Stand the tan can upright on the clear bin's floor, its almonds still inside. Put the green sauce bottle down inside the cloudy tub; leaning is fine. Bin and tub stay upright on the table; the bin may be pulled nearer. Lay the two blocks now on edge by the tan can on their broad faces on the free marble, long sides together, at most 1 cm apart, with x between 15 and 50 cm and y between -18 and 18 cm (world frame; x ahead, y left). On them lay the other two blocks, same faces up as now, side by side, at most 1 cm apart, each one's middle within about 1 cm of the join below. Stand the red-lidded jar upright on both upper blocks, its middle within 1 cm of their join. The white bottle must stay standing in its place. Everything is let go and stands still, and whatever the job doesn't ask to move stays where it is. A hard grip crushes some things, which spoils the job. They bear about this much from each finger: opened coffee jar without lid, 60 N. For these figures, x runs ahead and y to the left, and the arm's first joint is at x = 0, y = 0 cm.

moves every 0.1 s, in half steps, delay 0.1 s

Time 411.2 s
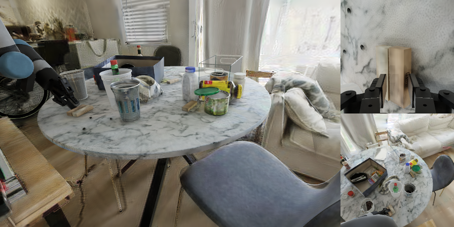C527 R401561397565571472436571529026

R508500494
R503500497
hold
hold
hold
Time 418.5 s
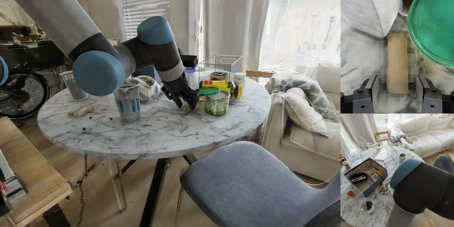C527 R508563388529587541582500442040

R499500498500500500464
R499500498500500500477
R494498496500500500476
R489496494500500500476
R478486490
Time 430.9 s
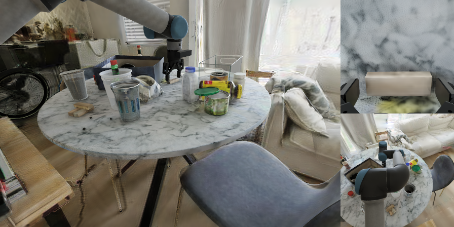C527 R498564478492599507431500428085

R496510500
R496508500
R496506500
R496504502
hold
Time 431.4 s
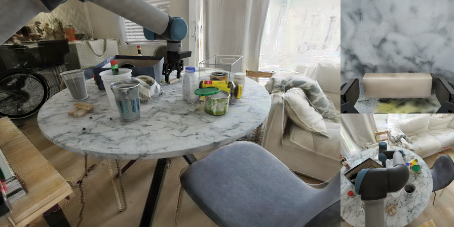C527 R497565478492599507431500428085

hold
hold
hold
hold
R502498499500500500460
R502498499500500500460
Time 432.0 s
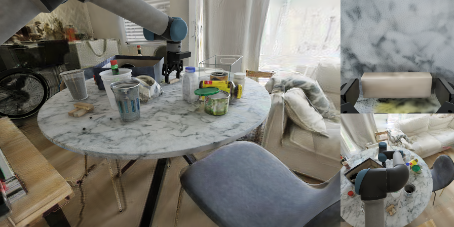C527 R497566479492599507431500427085

R502498499500500500460
hold
R502490499500500500460
R502484499500500500460
R502460499500500500460
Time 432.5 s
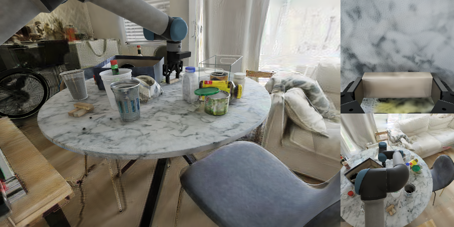C527 R497566479492599507431499427071

R502436499502500499460
R498396494502496499490
R492364491501490497490
R476334475501478497490
R464316461500466496490
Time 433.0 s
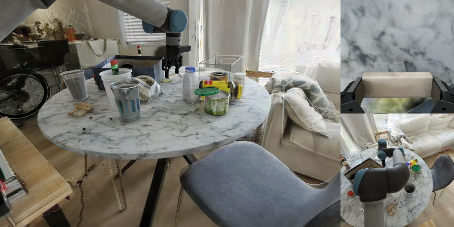C527 R496556478491599506432499426071

R446304445500452496490
R432300431500442494490
R417310416500434494490
R406322405500428494490
R390354390500426496490
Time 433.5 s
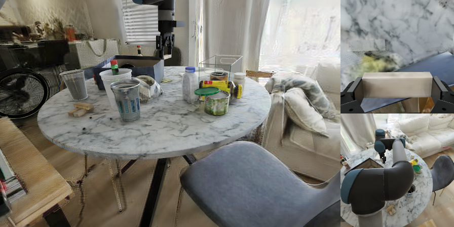C527 R488529470492600504453500412071

R379382378500424496490
R362420365500424496490
R351450354500424496490
R344472347499424498490
R340484342499424498490
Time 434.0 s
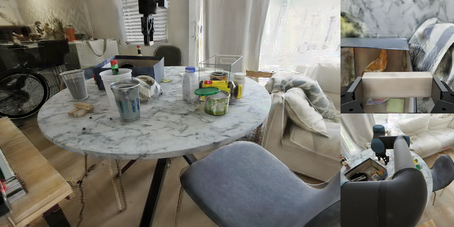C527 R469513452493600501490500400071

R336490339499424498490
R334494340499424498490
R334496338499424498490
R334498338499424498490
R339512345497424499490
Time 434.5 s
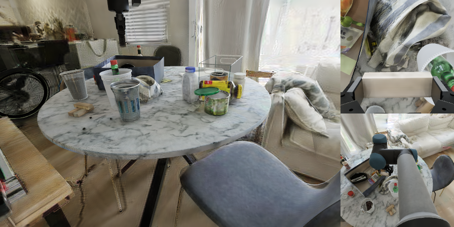C527 R445512428494600498530500405071

R345526349498424501490
R359560362498424501490
R370590373499424503490
R384626386497426503490
R394652397497426503490
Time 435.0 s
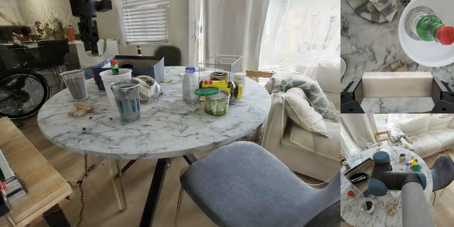C527 R423518407494600494565499424071

R407656409497430503490
R416654420499434503490
R433626435498446501490
R448600450498458501490
R466566466500474500490
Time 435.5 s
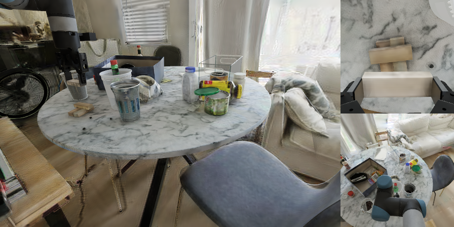C527 R409540394495599491587500451071

R478540479500484500490
R488522488500492500490
R493510494
R497504497
R498502496
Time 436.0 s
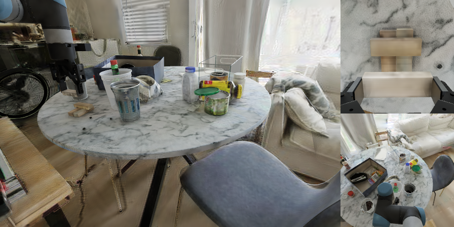C527 R406546391496599490591500459071

hold
hold
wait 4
R501508502
R500516500
R500536500
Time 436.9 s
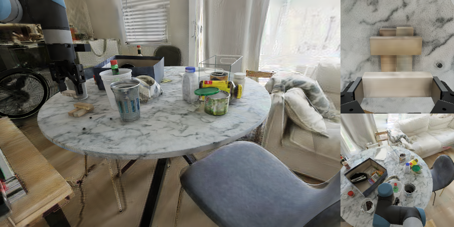C527 R406547390496599490591500459071

R497554499
R497568499
R497578499
R497572499
R497562499
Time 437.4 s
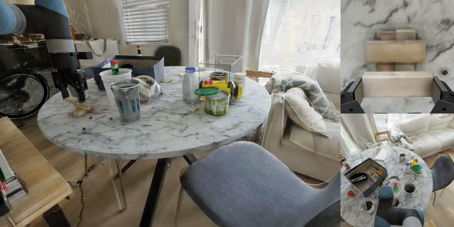C527 R406554390496599491591499459071

R497546499
R497534499
R497522499
R497514499
R497508499
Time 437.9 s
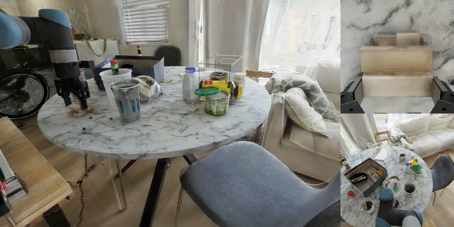C527 R406561390496599491591499459071

R499506498
hold
hold
hold
hold
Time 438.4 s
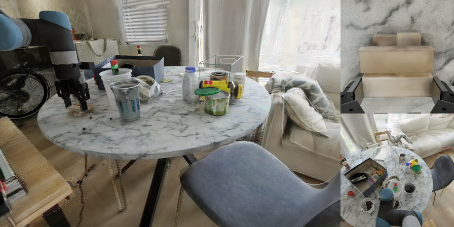C527 R406562390496599490591500459071

hold
R500498500500500500514
R500498500500500500514
R500498500500500500514
R500498500500500500514
R500492500500500500514
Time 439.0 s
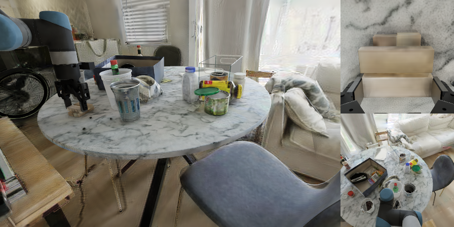C527 R406562390496599490591500459077

R498484501
R499460503
R500436506500502500500
R499400522501508497500
R497372538501514497500
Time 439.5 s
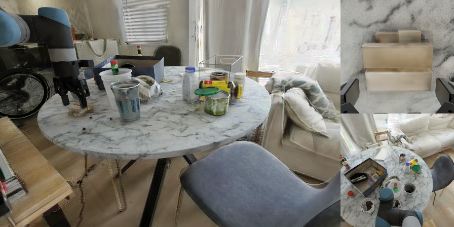C527 R405558390495599490591500459085

R491348567503524497494
R486332591504534494494
R480340622504542494491
R475350645504548494490
R469384674504550494491
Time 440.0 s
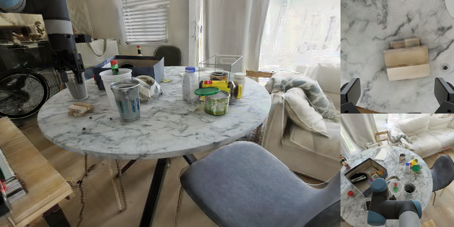C527 R404538400496600491585499447081

R464414693504552494494
R461446710504554494494
R457468722506554493495
R456482729506554493500
R456490734506554493500
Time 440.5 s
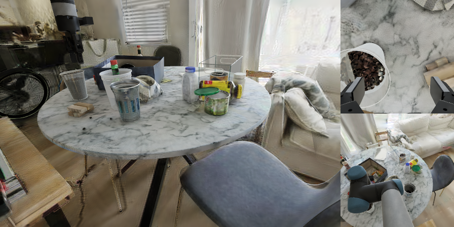C527 R400526428497600494567497426073

R456500734505554496500
R455510732505554496500
R457534722506554498500
R458558713507554497500
R463580689506550498500
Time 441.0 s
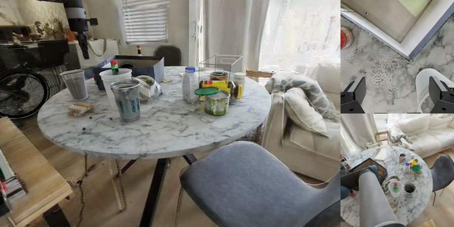C527 R394527462499600497543497410071

R467594668506548498500
R473586631506538498500
R479574600504530498500
R484550565504520498500
R489530541502512499500
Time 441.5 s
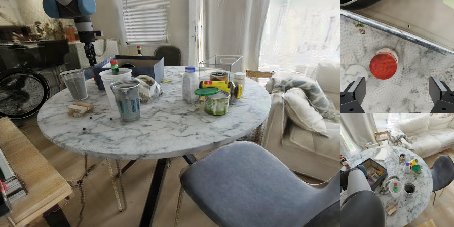C527 R390540485500600499522499402071

R493514525
R495504515
R497500508
R496498506
R498496505
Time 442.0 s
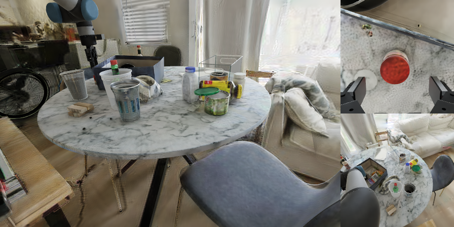C527 R389543489500600499518499402071

R497498503
hold
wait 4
R502512499
R502524499
R502548499
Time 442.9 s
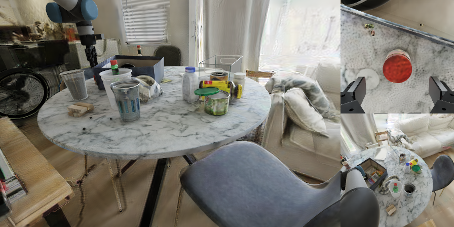C527 R389543489500600500518500402071

R504572498
R503588497
R503596497
R503586497
R503574497
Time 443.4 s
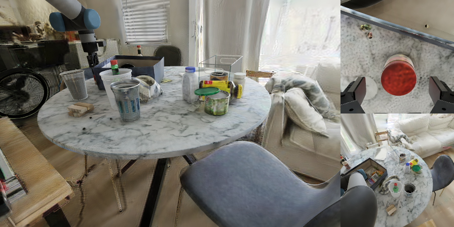C527 R389552490500600500518500402071

R502556495
R500540496
R500526496
R500516496
R500510496
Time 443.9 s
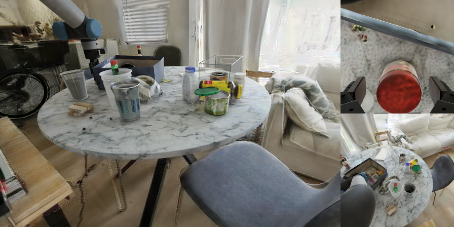C527 R389560490500600500518500402071

R500508496
R501506497
R501504497
hold
hold
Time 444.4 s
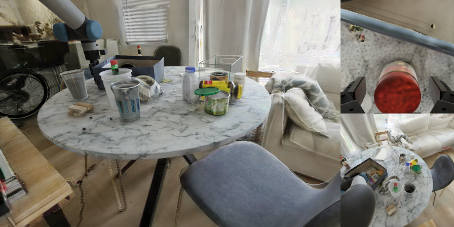C527 R389561489500600500518500402071

hold
hold
R500498500500500500460
R500498500500498500460
R500496500500498500460
hold
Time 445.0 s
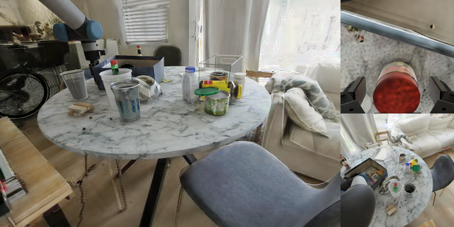C527 R389561489500600500518500402067

R501496502500500500460
R501496502500500500460
R501490502500500500460
R501482502502500499460
R501456502502500499460
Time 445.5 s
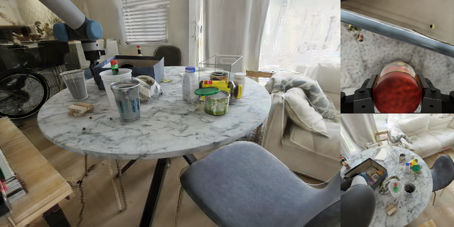C527 R389561489500600499518499402042

R501432502
R503394492502504499490
R506366482502506499490
R511342454502512499490
R514326431500518500490
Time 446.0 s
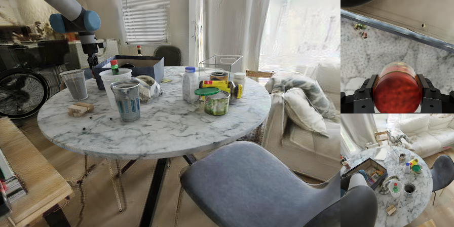C527 R389550488500600499518500402042

R522334397500524500490
R524346368500530500490
R529380338500532500490
R532408315502534499490
R535442296502536499490
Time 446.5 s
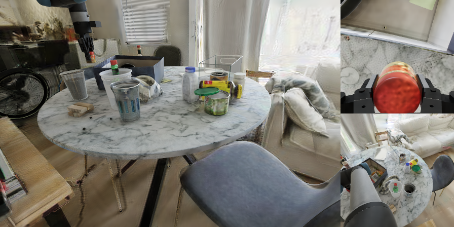C527 R393527472500600499505499400042

R539466284502536499490
R539484275500536500490
R540494270500536500490
R539506273500536500490
R537514274500536500490
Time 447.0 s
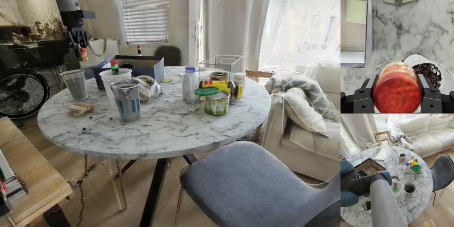C527 R399521440500600500487500401042

R534538283500536500490
R534562292500536500490
R529584318500534500490
R525600339500532500490
R519592377500526500490
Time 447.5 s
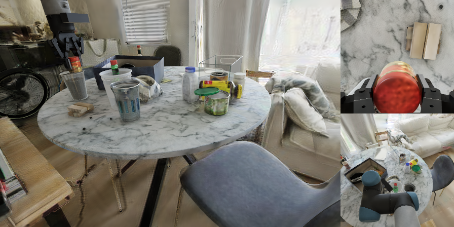C527 R405527408499600500469500405042

R514578405500520500490
R509554440500514500490
R504534464499508498490
R503518481
R501508491
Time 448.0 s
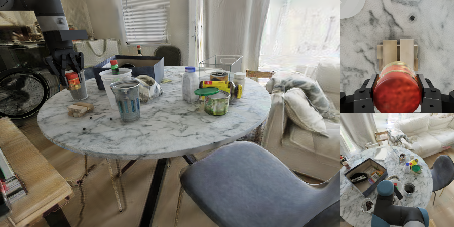C527 R407538394499600500459499409042

R500504496
hold
hold
hold
hold
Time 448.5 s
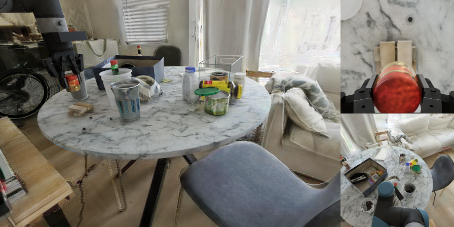C527 R407539394500600499459499409042

hold
R500508500
R500516500
R501536502
R501554502
R501568502
R500576500
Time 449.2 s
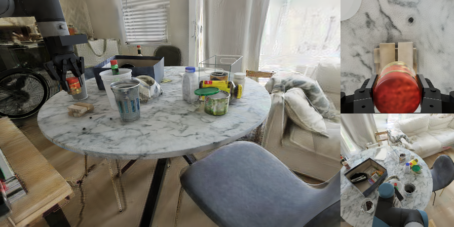C527 R407542394500600500459500409042

R498570501
R498562501
R498546501
R498534501
R497522499
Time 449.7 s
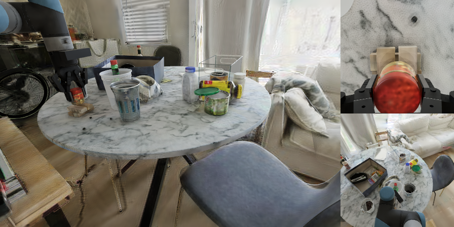C527 R407552394500600500459500409042

R497514499
R498508501
R498504501
hold
hold
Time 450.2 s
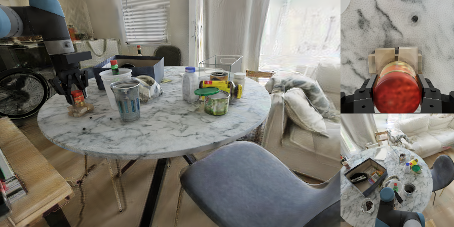C527 R407553394500600500459500409042

hold
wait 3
R500500500500500500524
R500498500502500499524
R502498499502500499524
R502498499502500499524
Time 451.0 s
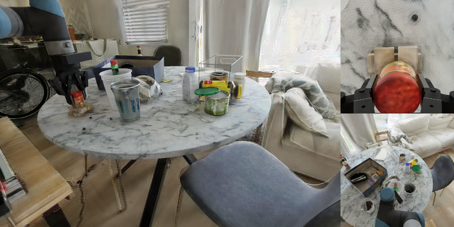C527 R407554394500600499459499409042

R502490499500500500524
R500480500500500500512
R500456500500500500506
R500432500500500500506
R502396499500500500519
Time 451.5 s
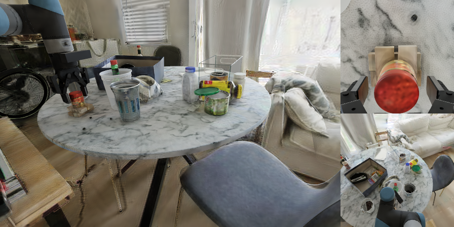C527 R407552394500600500459500409066

R502366499500500500519
R502350499500500500516
R500344500500500500513
R500364500500500500508
R500388500
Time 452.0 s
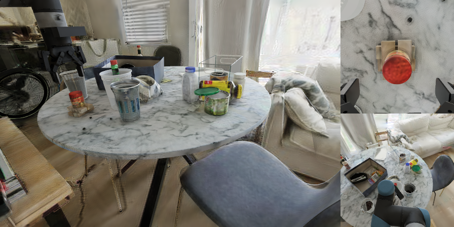C527 R407533394500600500459500409085

R500422500
R500452500
R500472500
R500486500
R501492502
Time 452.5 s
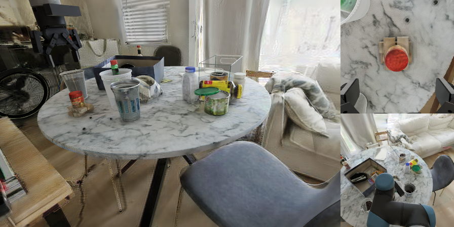C527 R407522394499600500459499409085

R503496501
hold
hold
hold
hold
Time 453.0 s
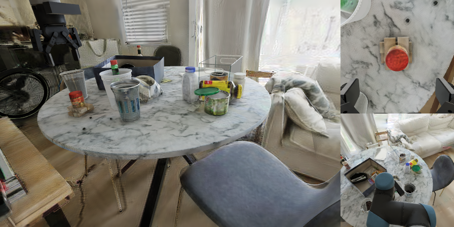C527 R407521394500600500459500409085

hold
hold
hold
hold
hold
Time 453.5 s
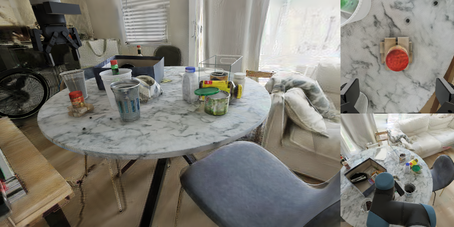C527 R407521394500600500459500409085

hold
hold
hold
hold
hold
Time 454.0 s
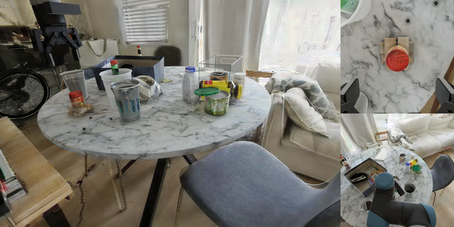C527 R407521394500600500459500409085

done
